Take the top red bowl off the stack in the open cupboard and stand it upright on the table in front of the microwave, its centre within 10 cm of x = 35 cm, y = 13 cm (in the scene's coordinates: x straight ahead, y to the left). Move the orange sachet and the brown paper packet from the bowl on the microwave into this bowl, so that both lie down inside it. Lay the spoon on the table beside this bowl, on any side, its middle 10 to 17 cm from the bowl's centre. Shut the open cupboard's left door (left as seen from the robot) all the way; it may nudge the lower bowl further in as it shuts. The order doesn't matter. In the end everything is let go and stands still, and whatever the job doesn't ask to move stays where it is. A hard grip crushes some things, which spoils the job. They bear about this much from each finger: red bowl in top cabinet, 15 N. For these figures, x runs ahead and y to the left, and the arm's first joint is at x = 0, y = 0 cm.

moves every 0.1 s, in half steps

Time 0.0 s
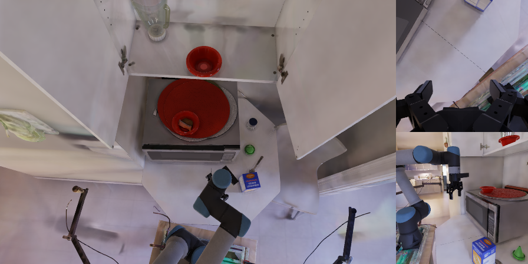C568 R520812295498600500561501421085

R503482522505494496460
R506462542510486492460
R510436573519476487460
R513424587522472484463
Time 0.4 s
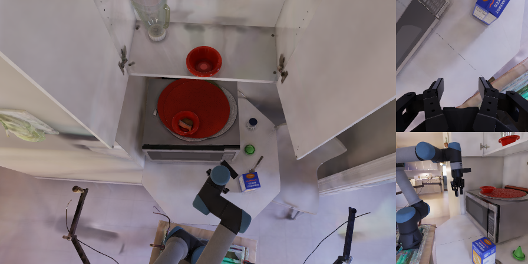C568 R521804303503600508568504427048

R512414597526470483479
R508414597523470481489
R503412594523470481500
R498412594523470481500
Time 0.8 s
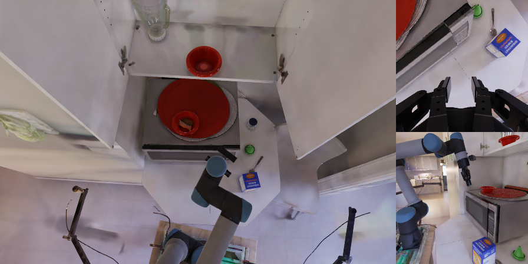C568 R523788321512596524581505442032

R493410591524470483500
R489410591524470483500
R484406590523470481500
R482406589523472481500
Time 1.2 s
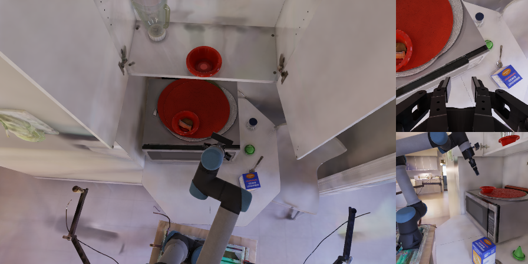C568 R521771337516590542591503458032

R476404584523472481500
R473406581523472481500
R468404579524472479500
R463404578524472479500
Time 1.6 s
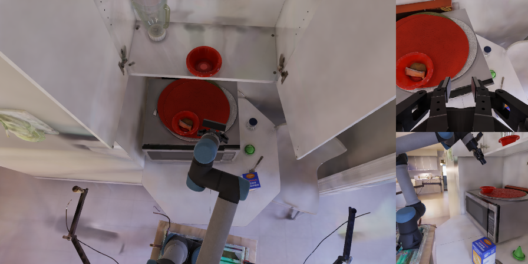C568 R516753352518580558597496475032

R460402573525474481500
R457400572523474481500
R453400567525474481500
R448400564524474479500
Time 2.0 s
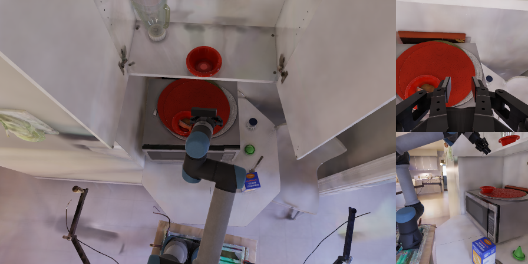C568 R508734364517567572599487489032

R444400559526476478500
R441398556524476479500
R439398551527476480500
R436398547527476480500
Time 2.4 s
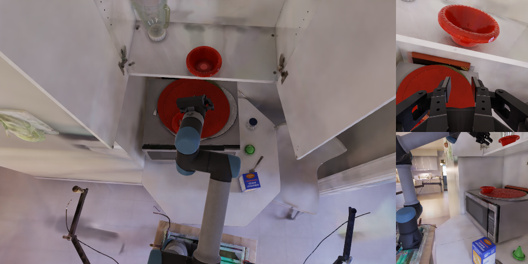C568 R497715374513552585597475501032

R433400544527478480500
R433400544526478478500
R457438528516486486500
R482476515506494494500
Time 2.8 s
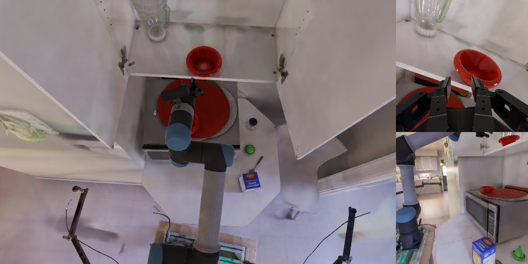C568 R488699380507538592593464507032

R499506503
R499504503
R499504503
R499504503
R501506502
hold
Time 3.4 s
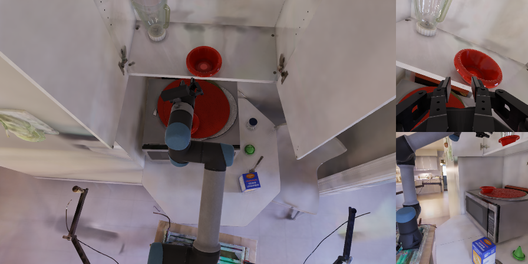C568 R488699380507538592593464507032

hold
hold
hold
R498498532
R493502604
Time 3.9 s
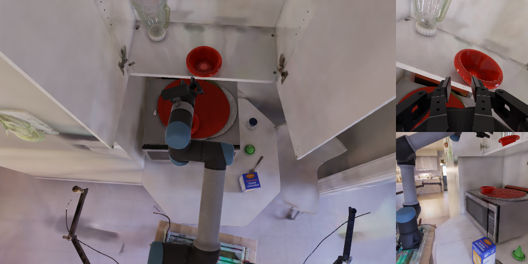C568 R487699384507538592593464507032

R488510667
R486520657
R491516585
R495508523
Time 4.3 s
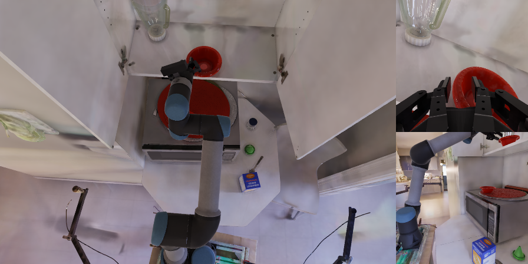C568 R486702406507538592593464507032

hold
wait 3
R499502504
R500506506
R499508509
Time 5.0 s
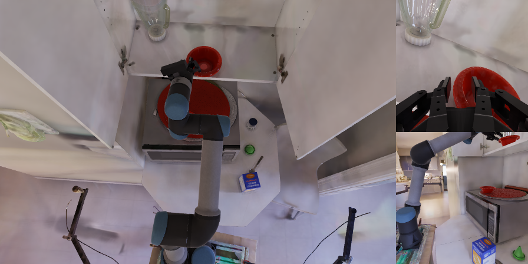C568 R485703407507538592593464507032

R500506506
R499506509
R501506508
R499508511
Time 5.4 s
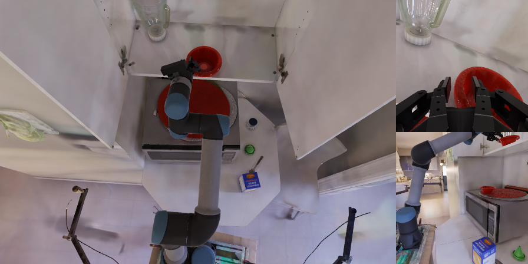C568 R485703408507538592593464507032

R501508508
R501508508
R500506506
R500506506
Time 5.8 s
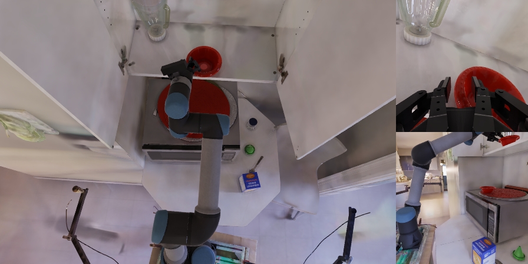C568 R485704409507538592593464507032

R500504506
R500504506
R500506506
R500506506
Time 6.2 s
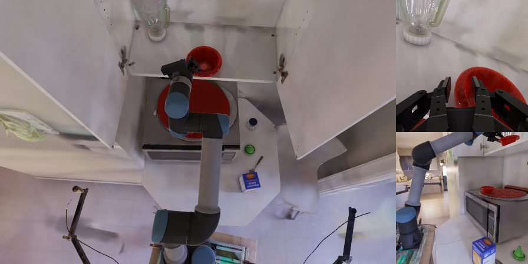C568 R485705409507538592593464507032

R500506506
R501508508
R500506506
R500506506
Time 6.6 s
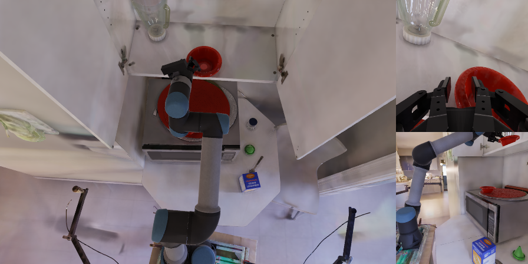C568 R485705410507538592593464507032

R500506506
R501508508
R500506506
R499504504
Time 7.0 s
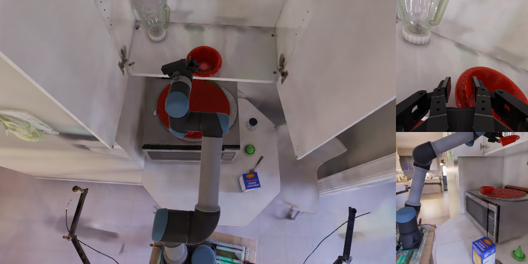C568 R485706411507538592593464507032

hold
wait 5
R500498500
R500496500
R500496500
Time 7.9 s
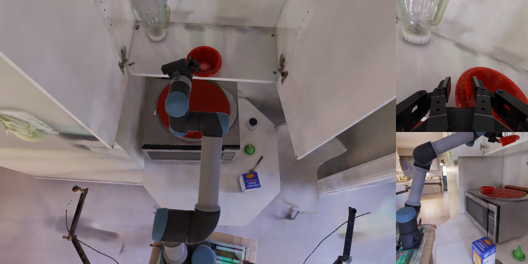C568 R485706411507538592593464507032

hold
hold
hold
R500500500500500500483
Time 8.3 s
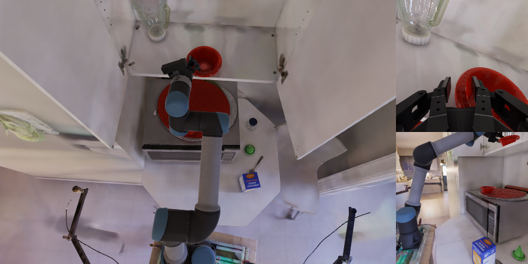C568 R485706411507538592593464507032

R500500500500500500483
R500500500500500500483
hold
hold
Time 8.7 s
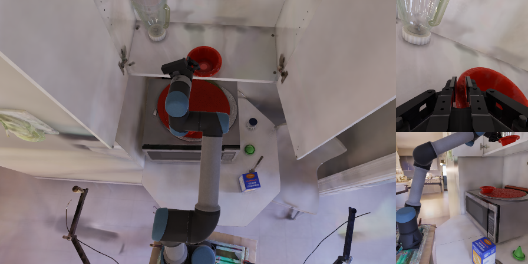C568 R485706411507538592593464507015

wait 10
R500502500500500506500
R502504499500500513500
R502504499500500517500
R504502499500500517500
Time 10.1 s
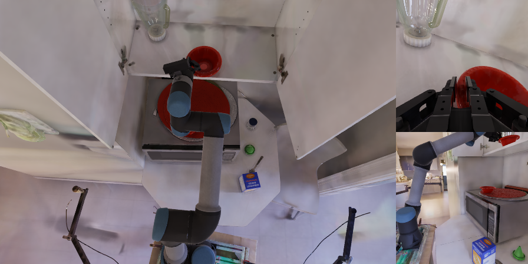C568 R485706411504539592595471507014

R504500499497500516500
R506500498498500518500
R504500499498500511500
R504502501
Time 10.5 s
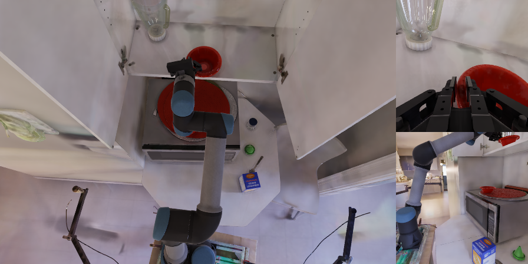C568 R485706411501540592598480508015

hold
hold
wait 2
R501484497
R502466493
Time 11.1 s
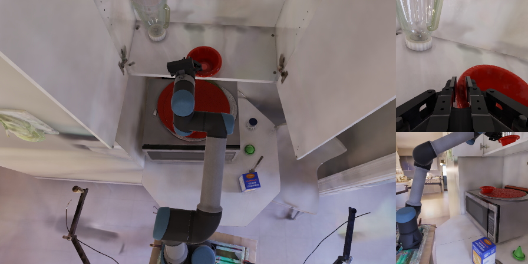C568 R486705411501540592598480508015

R502438480
R505424471500502500500
R507418440502506499500
R509424421502510499500
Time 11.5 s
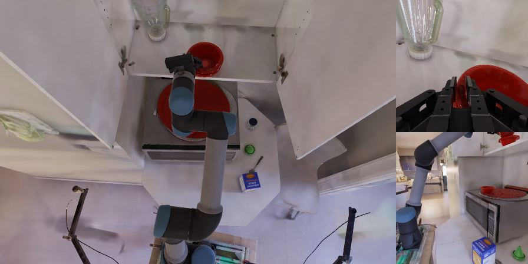C568 R486692404503540592598480506015

R510430399500514500500
R508428396500514500500
R509428391500514500500
R506426390502512499500
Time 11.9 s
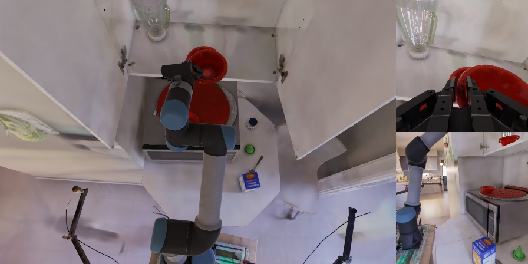C568 R488680386511541591598480497015

R507426392502512499500
R506426390502512499500
R505450428502508499500
R500474464
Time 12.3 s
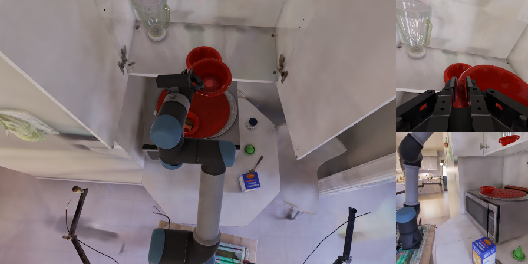C568 R490670371517540590597479491015

R498494494
R498494494
R498494494
R498494494
R499496496
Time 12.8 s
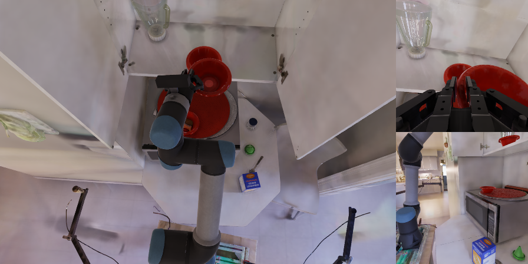C568 R489670370517540590597479491015

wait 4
R500504500500502500500
R499518503499504503500
R496540506495508504500
R492564507494512506500
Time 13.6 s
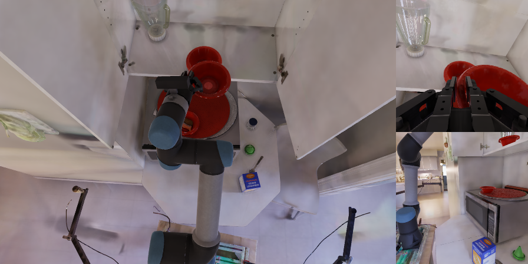C568 R489674371519541589597481488015

R489586506492518507500
R487606500492520507500
R485624493490524508500
R481640483492526507500
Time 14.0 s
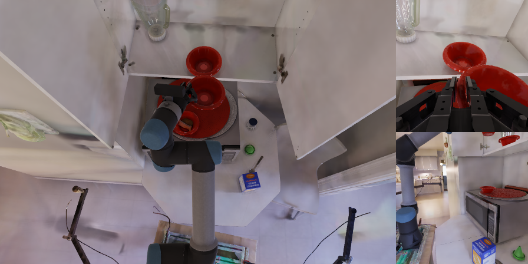C568 R487694370528547583596484476015

R480652473491528505500
R482662460492528503500
R483668445494530500500
R484672429497530499500
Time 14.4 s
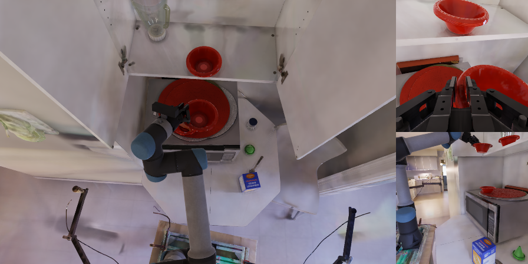C568 R483723362542551575590484460015

R486670418499528496500
R491664408502526495500
R497654399504526492500
R502644396506524492500
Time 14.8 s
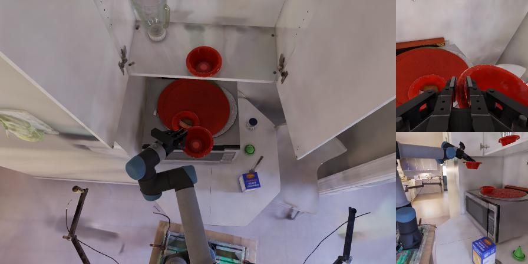C568 R482752346556548567582481445015

R505630397506520492500
R509614404507516491500
R510596412507514491500
R513576426506512494500
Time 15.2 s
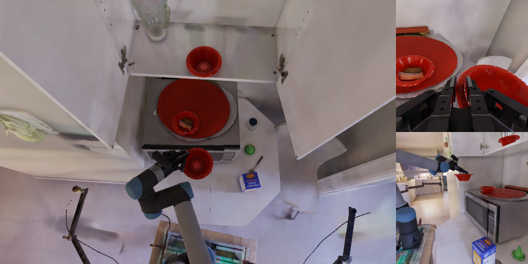C568 R484772329565542563574480436015

R510556444504508494500
R507534466503504497500
R501516485
R501504496
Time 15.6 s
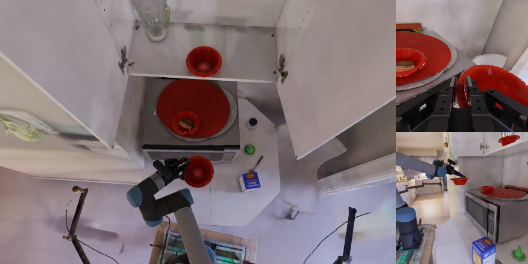C568 R485778323568540562572479434015

hold
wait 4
R498516505
R488556519499504503500
R476614534497510503500
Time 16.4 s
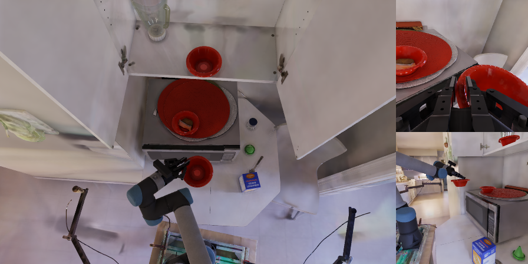C568 R483783324568541561571480433015

R466672541496514506500
R461716535495518504500
R464746519497520503500
R472762497498522501500
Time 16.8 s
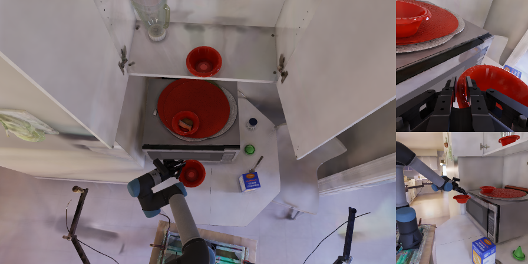C568 R477822330574544552564480426015

R484762472500520500500
R496744451501518497500
R505716435502516495500
R513678432502514493500
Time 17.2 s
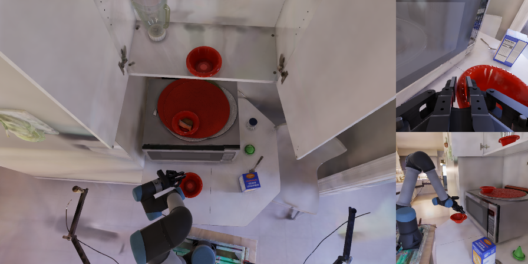C568 R476864321580542543555479419015

R513632440502510495500
R512582460503506497500
R504536482
R501510496
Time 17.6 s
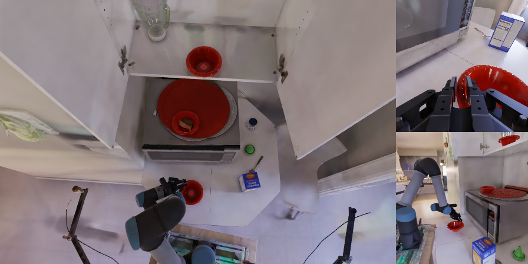C568 R478878314582540541551480417015

hold
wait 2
R500508500
R500518500
R500524500
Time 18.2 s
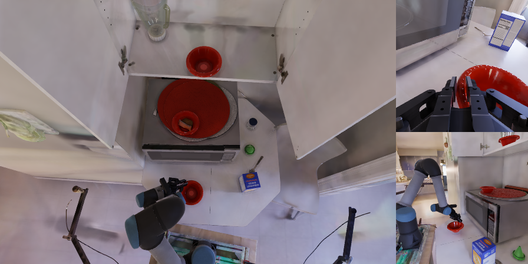C568 R478880314582540541551480417015

R500524500
R500518500
R499512503
R499504503500500500521
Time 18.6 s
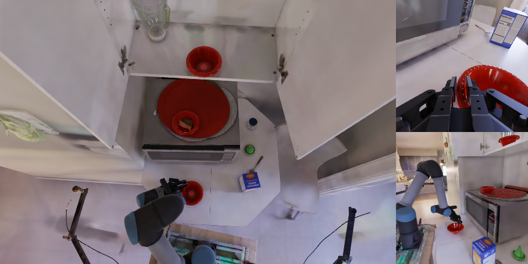C568 R478883314582540541551480417015

R499502503500500500521
R500500500500500500521
R500500500500500500508
R500476500
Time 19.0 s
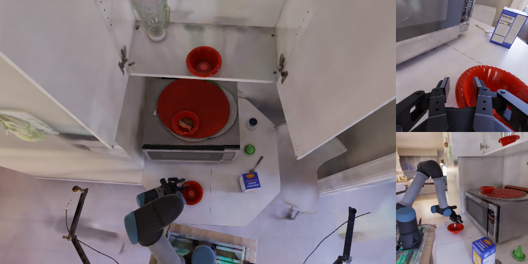C568 R478883314582540541551479417036

R500452500
R499414504503506508500
R500396506503510516500
R499388511507518527500
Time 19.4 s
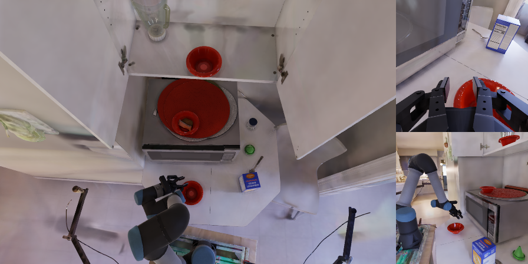C568 R478869315581544538549483414036

R499396511509522533500
R500400513511526537500
R500400513511524538500
R501400515511524538500
